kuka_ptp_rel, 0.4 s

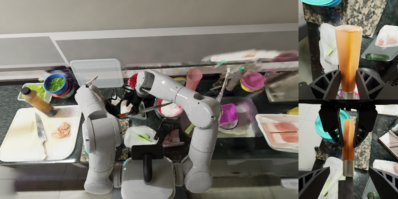R joints -130 83 135 -82 100 19 63, 359 106 298, -20 49 -85, 97 24 -9, 63. L joints 105 104 -68 -112 54 23 72, 339 172 257, 1 -41 -91, 97 23 -10, 27. Camera -86 -5 1136, 52 -1 -85, -2 -100 0

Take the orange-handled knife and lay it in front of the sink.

R: PTP_REL {A1 -0.42, A2 4.84, A3 -2.92, A4 -3.15, A5 5.40, A6 -3.99, A7 -6.34}
R: GRIP(64.0)
L: GRIP(0.0)
